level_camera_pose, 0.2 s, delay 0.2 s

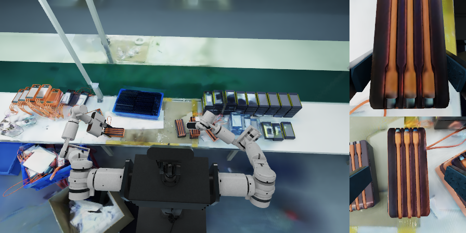R 155 1245 673, 0 86 51, 100 0 0, 94. L -487 1310 642, 49 87 -3, -5 -1 -100, 68. Camera 1349, 0 86 51, 100 0 0
R539811418500586551600500500094 L378827410549587497495499400068

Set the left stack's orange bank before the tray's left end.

R539816418499587550600500501094 L378830411549587496495498400027
